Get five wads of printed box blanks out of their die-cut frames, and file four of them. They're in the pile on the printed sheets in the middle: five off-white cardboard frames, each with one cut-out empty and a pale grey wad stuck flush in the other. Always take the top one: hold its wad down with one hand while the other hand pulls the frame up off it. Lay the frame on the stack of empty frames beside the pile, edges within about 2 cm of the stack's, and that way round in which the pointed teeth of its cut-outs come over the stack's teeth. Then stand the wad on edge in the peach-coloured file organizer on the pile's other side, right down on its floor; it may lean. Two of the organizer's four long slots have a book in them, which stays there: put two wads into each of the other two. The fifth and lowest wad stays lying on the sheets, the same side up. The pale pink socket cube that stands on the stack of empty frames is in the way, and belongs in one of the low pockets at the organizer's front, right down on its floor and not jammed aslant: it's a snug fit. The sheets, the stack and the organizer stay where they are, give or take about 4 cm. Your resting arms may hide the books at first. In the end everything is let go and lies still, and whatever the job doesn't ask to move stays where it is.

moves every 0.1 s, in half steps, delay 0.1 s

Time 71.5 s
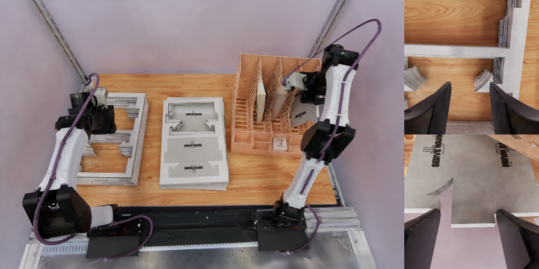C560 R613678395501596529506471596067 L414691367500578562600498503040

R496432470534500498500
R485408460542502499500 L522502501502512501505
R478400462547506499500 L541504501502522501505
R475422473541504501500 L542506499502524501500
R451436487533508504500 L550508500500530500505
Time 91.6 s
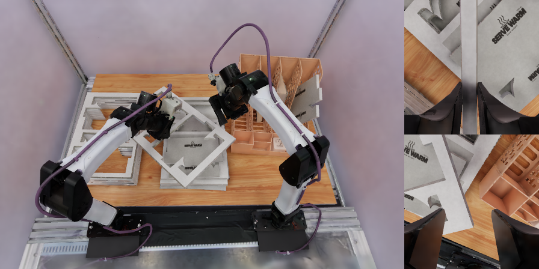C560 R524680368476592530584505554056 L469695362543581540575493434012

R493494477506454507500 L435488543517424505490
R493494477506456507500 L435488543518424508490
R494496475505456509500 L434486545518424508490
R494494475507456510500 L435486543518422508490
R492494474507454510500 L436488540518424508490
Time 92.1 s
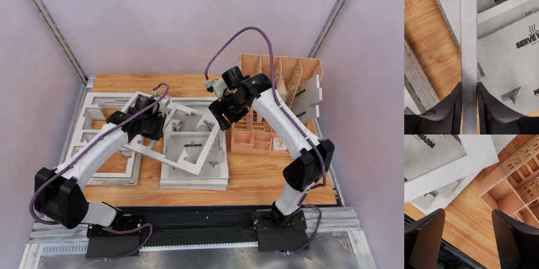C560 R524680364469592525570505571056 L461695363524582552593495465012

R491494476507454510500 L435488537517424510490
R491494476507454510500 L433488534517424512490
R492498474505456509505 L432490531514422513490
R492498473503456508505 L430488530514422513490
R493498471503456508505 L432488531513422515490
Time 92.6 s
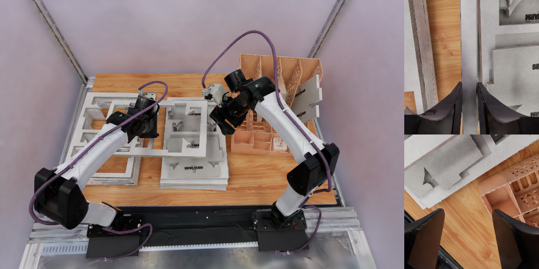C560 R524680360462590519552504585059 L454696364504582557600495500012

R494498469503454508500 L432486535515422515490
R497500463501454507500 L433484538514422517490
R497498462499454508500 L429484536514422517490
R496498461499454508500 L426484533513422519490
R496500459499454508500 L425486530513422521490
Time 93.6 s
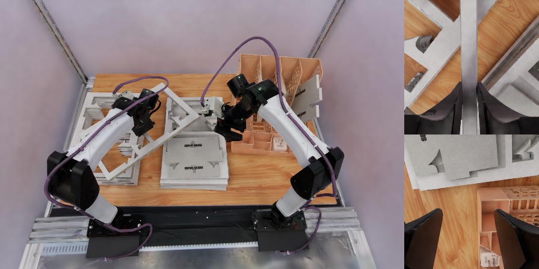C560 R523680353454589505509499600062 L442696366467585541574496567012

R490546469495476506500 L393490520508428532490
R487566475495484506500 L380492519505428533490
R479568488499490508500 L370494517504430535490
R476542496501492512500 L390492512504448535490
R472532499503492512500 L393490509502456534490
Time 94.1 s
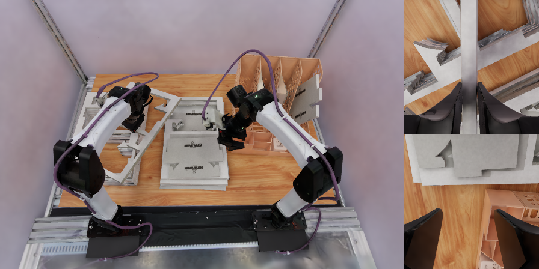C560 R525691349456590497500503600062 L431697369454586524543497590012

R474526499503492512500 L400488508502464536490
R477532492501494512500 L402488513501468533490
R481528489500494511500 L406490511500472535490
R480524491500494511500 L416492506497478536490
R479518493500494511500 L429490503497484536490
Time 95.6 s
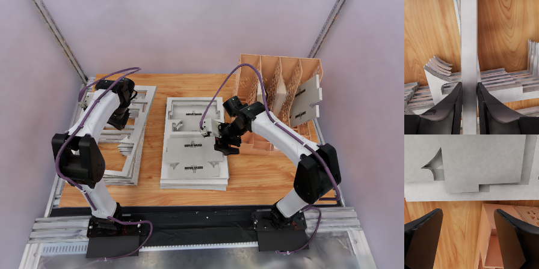C560 R523703351454589500498499600062 L418698371450586511516497599012

R487502485495496506500 L445486500495496535490
R489502486495496506500 L450484500497496531490
R492502488496498505500 L456482500500498529490
R494500493 L464482502502498525490
R497498497 L471484500502500521490
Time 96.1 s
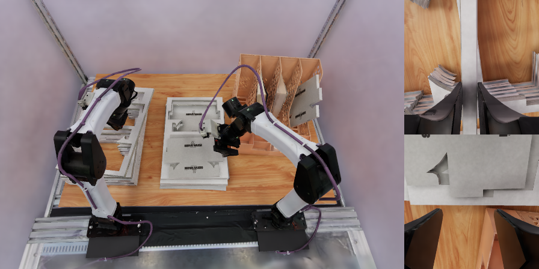C560 R521703349452588497496501600062 L414699371443582508515501599012

L478486501502500516490
L484490502501500512490
L490492502501500507490
L495496502
hold
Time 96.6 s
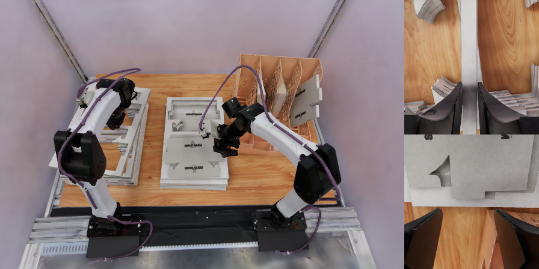C560 R521703349451587497496501600062 L411697371437577508514501599012

hold
hold
hold
R504530500 L499510502501496498490
R507556499 L495520502503492499490
R509566500501498498500 L495522502503490499490
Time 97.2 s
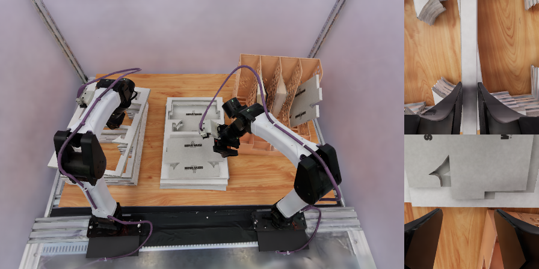C560 R521705348451587497496501600062 L411697371436577508514501599012

R504564506 L492534503502486501490
R497552516 L490542502502486501490
R497544516 L493542501500488500490
R494540513 L489544500499486502490
R492536512 L489544500501486503490
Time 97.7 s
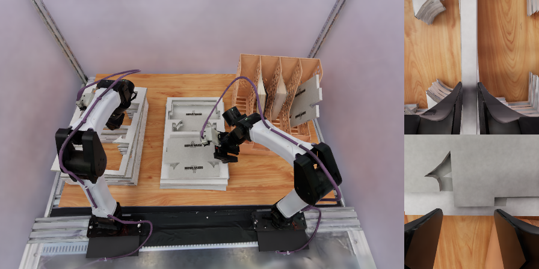C560 R522714347451587497496501600062 L409700372436577505507499600012

R494534508 L490542498501488503490
R494536504 L493542497499492502490
R493536501 L495538496
R493536501 L497534497
R497532503495500496500 L498536495
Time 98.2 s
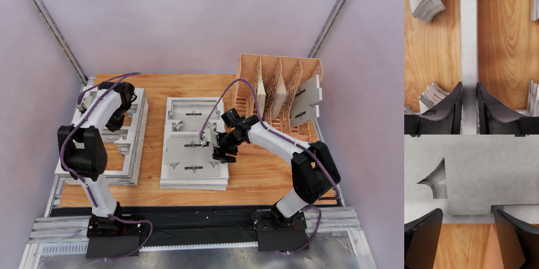C560 R520716348450587499495499600062 L408704372435576503502498600012

R501528503495500496500 L498538495
R504524502495502496500 L496538494
R504522502495502496500 L498532495
R504520500495502496500 L498526495
R504520500496500494500 L498522495
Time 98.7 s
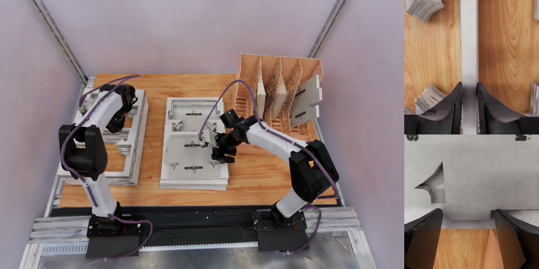C560 R520718348450586499495499600062 L408706372435576503502498600012

R504518500496500494500 L497520492
R504514500 L497520492
R504510500 L497518492
R503504499 L497512497
L498506499
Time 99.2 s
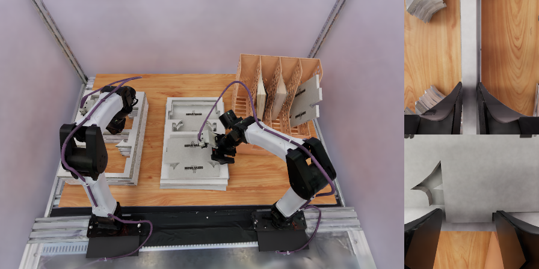C560 R520720348451587497496501600062 L408709371435576502502499600012

hold
hold
R503502499500500500494 L500502500500498500529
R503502499500500500494 L500502500500498500529
R501500498500500500488 L501502498500498500526
R501502498500500500488 L508506497
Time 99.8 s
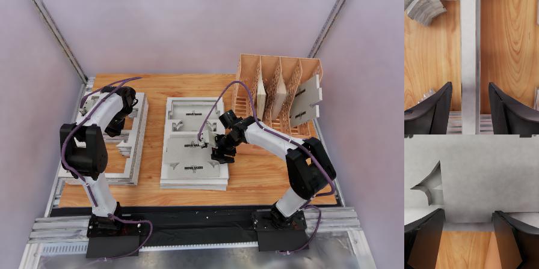C560 R520720348451587497496501600057 L407708372433574502501498600039

R501502498498500499488 L511506496497502492500
R501502498498500499488 L511506496497502492500
R503502499498500499488 L511506496496502494500
R501502498498500499488 L511506496496502494500
R501500498498500499488 L510506498496502494500
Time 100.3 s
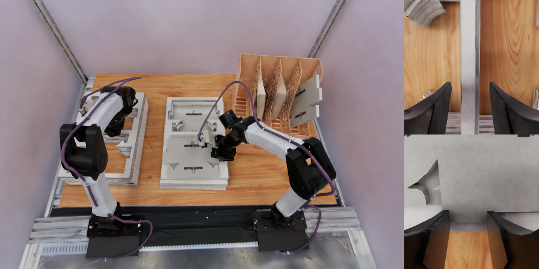C560 R520720349451587497496501600041 L407708372433574502500498600040

R501500498498500499488 L508506497498502495500
R501500498498500499494 L505504498
R501500498498500499494 L503502497
R501500498500500500494 L501482498
R500500500500500500504 L501460498
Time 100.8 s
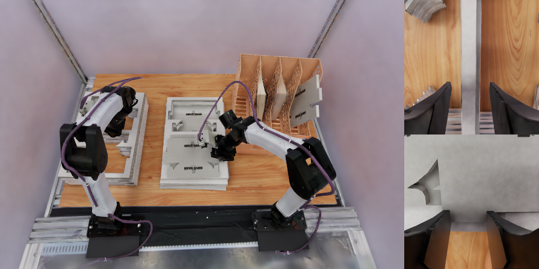C560 R520720349451587497496501600040 L408709372435576502500498600040

R500484500 L501432487502500501500
R502468501 L500408480505500502500
R493434506502500505500 L500390465512500503500
R486402507502500510500 L501372452516500503500
R477378512505500518500 L499390462516500503500
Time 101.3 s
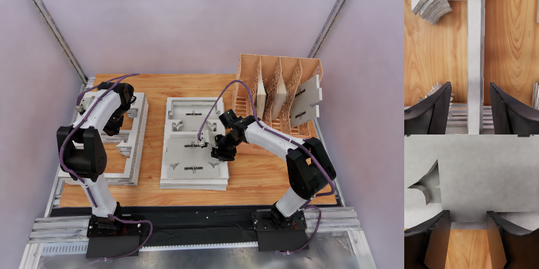C560 R520718348453588495496503600040 L408701369435576501501499600040

R469364515509500524500 L498418475514500504500
R468374514510498526500 L499456487507500503500
R466366511514498528500 L501478494
R464356512516500527500 L501480498505500504500
R466366511516500527500 L501480498505500504500
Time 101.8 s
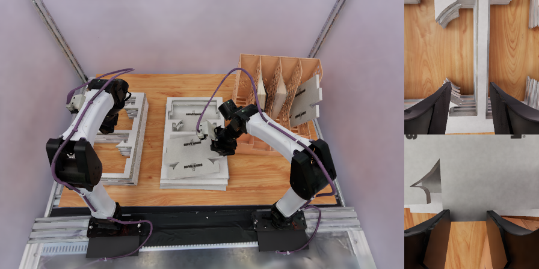C560 R519706349452588494495504600041 L407691365435576505501494600040

R468358514521500516500 L500480500505498504500
R475358513525500507500 L497480501506498505500
R477376512524500504500 L497484503506498505500
R484388512526502496500 L496490500
R496410514524506486500 L496492500
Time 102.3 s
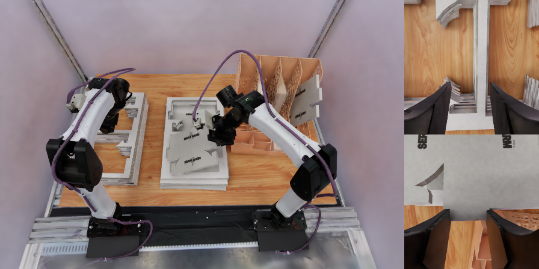C560 R515688351451587500494497600041 L408690365435575505500493600040

R497412516523506482500 L496494500
R495424515522504490500
R500432515521506492500
R502436514519506496500
R499434517522506495500
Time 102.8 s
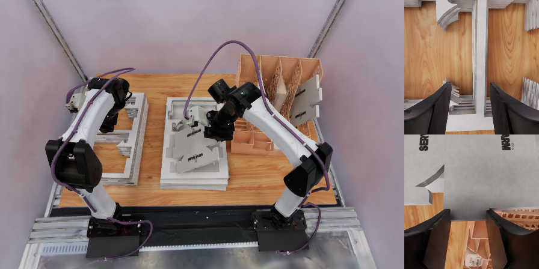C560 R515680351463593505494492599041 L407689365433574506500492600040

R497436516521504496500
R495438515522504499500
R495438515522504501500
R495438515521504503500
R493438516521504503500
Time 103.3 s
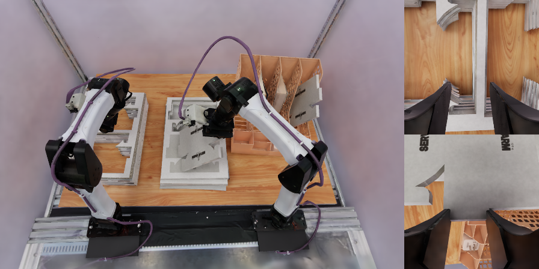C560 R516676352471595509494489599041 L407689365433574506500492600040

R491444516519504506500
R490450513517502510500
R491456511517502512500
R491456511517502512500
R490456513517502512500
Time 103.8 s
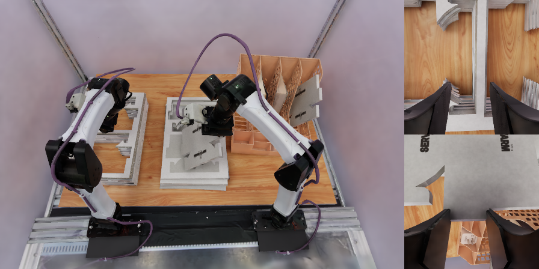C560 R516675353475596510494488599041 L407689365433574506500492600040

R490456513517502512500
R490460513516502514500
R491470509512502512500
R493478506509500509500
R494478504509500509500
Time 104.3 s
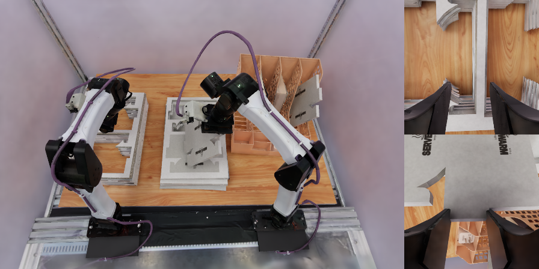C560 R516672354473595514495484599041 L407689365433574506500492600040

R497480503508500508500
R497482501506500507500
R499490502
hold
R497504501
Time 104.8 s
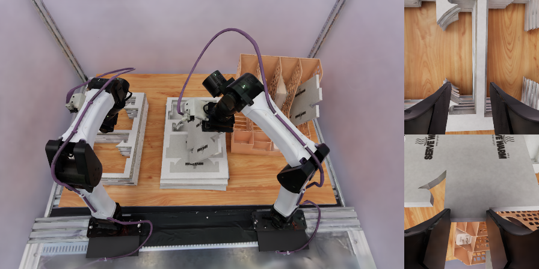C560 R515669354470594518495480598041 L407689365433574506500492600040

R497506501
R497506501
R497506501
R500506500
R500506500
R500506500
R498506499
R498506499
R500504500
R500504500
R501480507513504495490 L502500501499516497500
R503456512528508491490 L504500502498532499500
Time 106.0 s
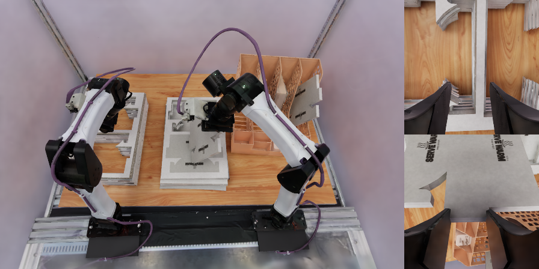C560 R515669354469593518496480598041 L407689366433574507501492600040

R508432521544512489490 L504498500498546499500
R513418525552516486490 L508496501501554498500
R522414529555520485490 L509496509501558498500
R530404535559522485490 L511500516501560498500
R533400539562524484490 L509502519499562497500
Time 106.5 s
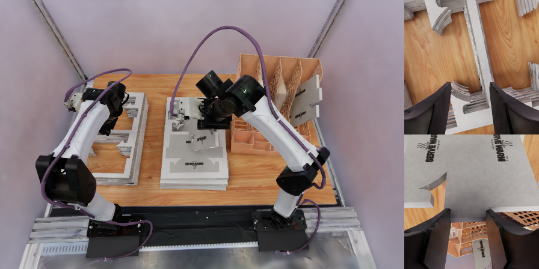C560 R513659356472588538497460592040 L408688364437574523526493596040

R536400538565526483490 L509504519499562497500
R538400539565526483490 L509504519499562497500
R537398540567528482490 L511502520502562496500
R540390544568528484490 L512500523502564496500
R540382544571528488490 L512500523502564496500
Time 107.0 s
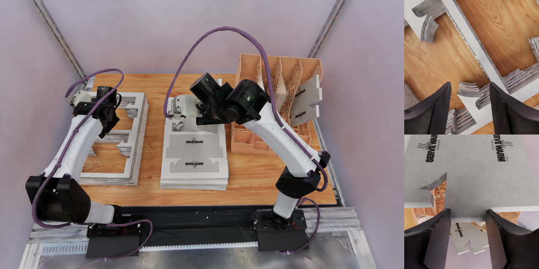C560 R514646359482576562498437577040 L409688364448575541556494582040

R554384541568528489490 L514500524502564496500
R567388536567528488490 L516500523503566497500
R596402525558528488490 L517500521503562497500
R618416515549528489490 L517500521504560495500
R616430510539526491490 L517498521506552496500
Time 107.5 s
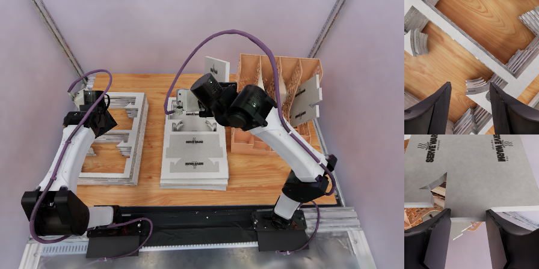C560 R519635363490558580499419559040 L409688364465577554580495560040

R620440512533526490490 L515498520506548496500
R617452513528526491490 L516500518506546496500
R616464510523524488490 L516498518506546496500
R588468509520520489490 L513496519507536494500
R587468506520518489490 L514496517507536494500
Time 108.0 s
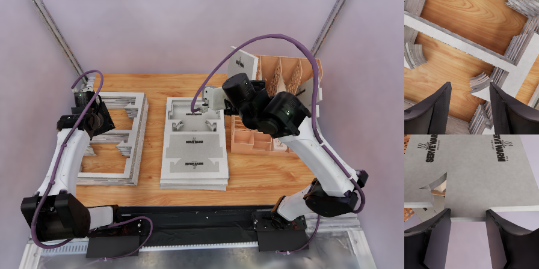C560 R536631363497552585502415552040 L410687365478577559591495541040

R587470506519516491490 L514496517507538494500
R602476506517518490490 L514494517509542495500
R584474507517516492490 L513494519509534495500
R580472503516514494490 L516494518509536495500
R576474505516510494490 L516492518509538495500
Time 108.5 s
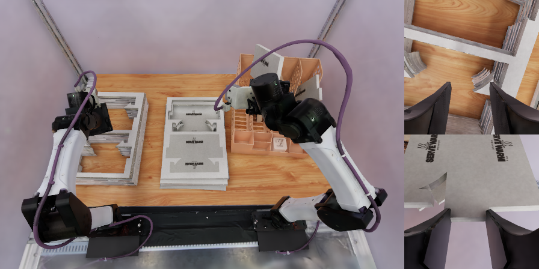C560 R555629362506549587502413549040 L411688365490578561597494523040

R586482508514510493490 L513492519509542495500
R571482508514510493490 L512492518509534495500
R570476505515510491490 L513492519509524495500
R571474508516508494490 L513492519507516494500
R582478512516508494490 L512494518507512494500
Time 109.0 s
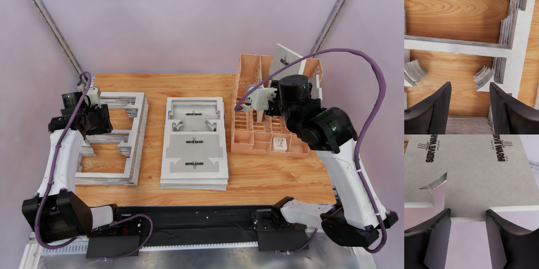C560 R568628360510547588503412547040 L411688365500578563599494508040

R569480511514508493490 L510494517507510494500
R564474509517506492490 L510494517507508494500
R562470512517502492490 L508494517505506494500
R571474516517502492490 L503494517506504496500
R565472516517506492490 L501494513
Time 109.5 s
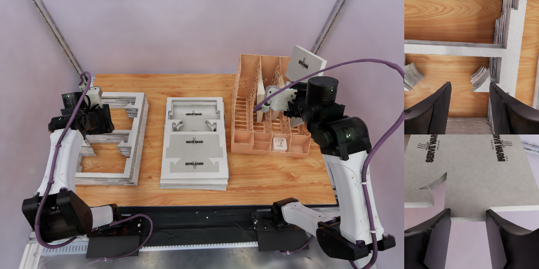C560 R583629359516547587505412547040 L413688366504577563600491504040

R550470516517500492490 L498492510
R535466520518496493490 L498492505
R534468522518496493490 L497494501
R538466519519500491490
R531466518519500491490
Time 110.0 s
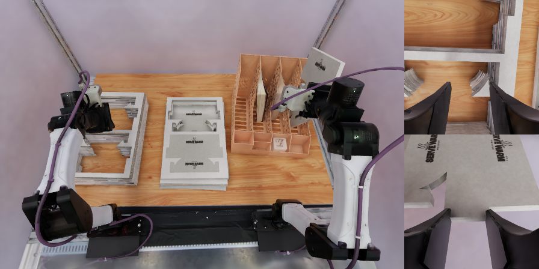C560 R594630358520547586506412547040 L413687367505576565600491503040

R525464518519500491490
R522462519519500491490
R525462518519500491490
R528462517519502491490
R528464517520502489490
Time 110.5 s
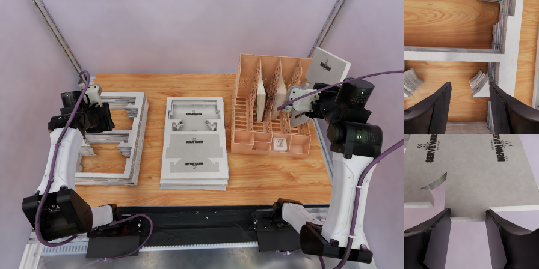C560 R598630358520547586506412547040 L413687367505576565600491503040

R521464518518502488490
R513464519517500490490
R510462517517500490490
R510462517519500491490
R512462516519502491490
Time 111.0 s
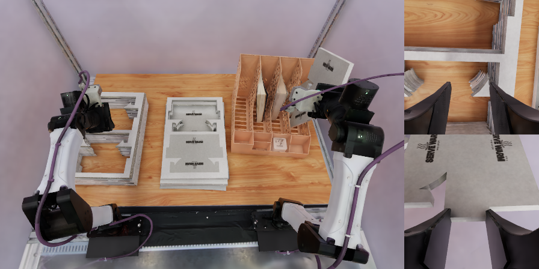C560 R600630358520547586506412547040 L413687367505576565600491503040

R512462516519502491490
R513464515517502490490
R510468513517502492490
R507472510513502495490
R504478506510502498490
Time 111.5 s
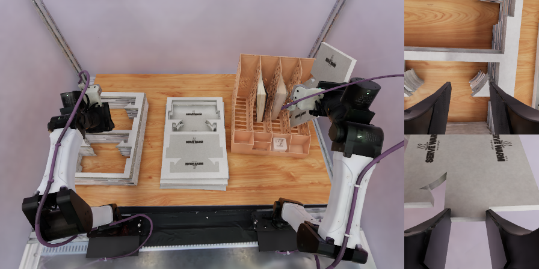C560 R601628360521542588503410543040 L413687367505575565600491503040

R503484503505502498490
R502492501
R500496500
hold
hold
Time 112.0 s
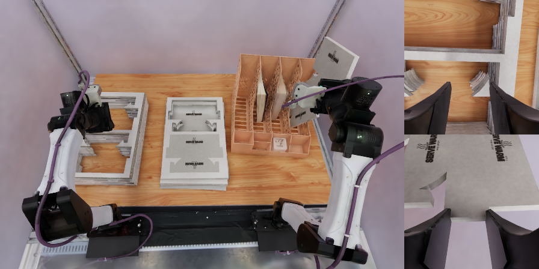C560 R601626361522539589502408539040 L413687367505575565600491503040

hold
hold
hold
hold
hold
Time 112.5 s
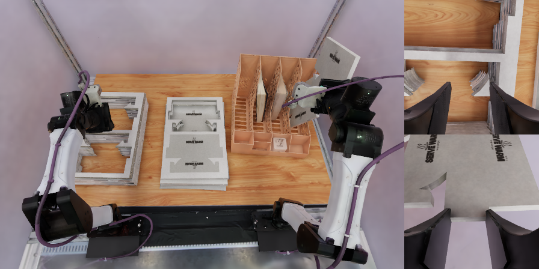C560 R602626360523539589502408539040 L413687367505576565600491503040

hold
hold
hold
hold
R501504498
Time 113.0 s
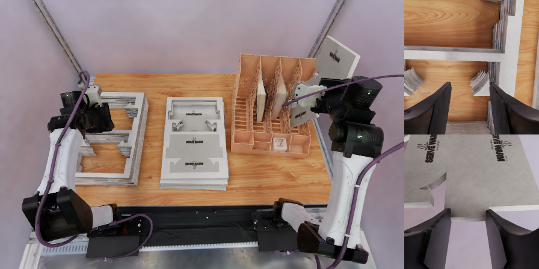C560 R602625361523538589502408539040 L413687367505576565600491503040

hold
R501530512486498502490
R501558527474498504490
R501566531470498504490
R502584536463498503490
R501588533462498503490
R503570523467500501490
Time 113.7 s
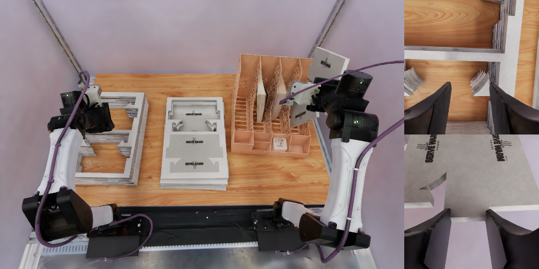C560 R602635366521551583504415552040 L413687367505576565600491503040

R505572528466500502490
R507574529463498503490
R506566527466498502490
R508572532463496503490
R510576533462494507490
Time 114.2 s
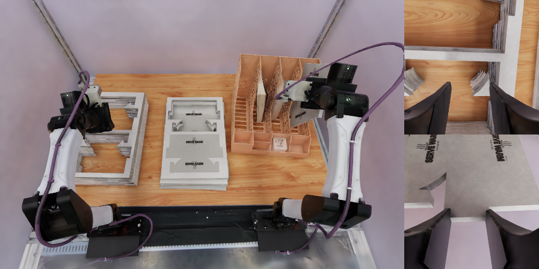C560 R603647375518567572506426567040 L413687367505576565600491503040

R509570530464492508490
R509576535463492510490
R510580533459490513490
R510570522462492512490
R508572526463492514490
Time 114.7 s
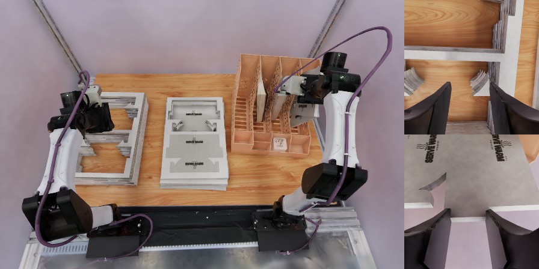C560 R605659385515580558506441581040 L413687367505576565600491503040

R506572527466490513490
R500556520472490514490
R501554518475490513490
R502548514477492512490
R503542512480492511490
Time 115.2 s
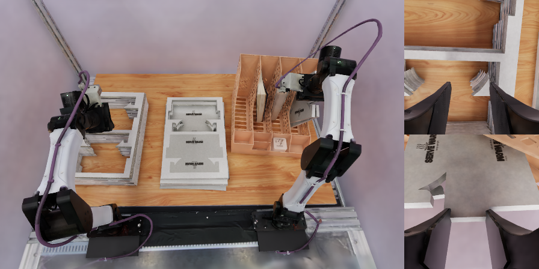C560 R607668391509590543507456589040 L413687367505576565600491503040

R502536505483494510490
R503534503485494509490
R502530501485494509490
R504528502485496509490
R504530502485496509490
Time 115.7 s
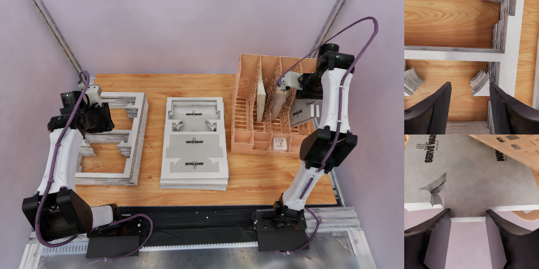C560 R608672394507593537507462592040 L413687367505576565600491503040

R502532501485496509490
R502534501485496509490
R503528499488496508490
R502524495490496507490
R501518492492496508490
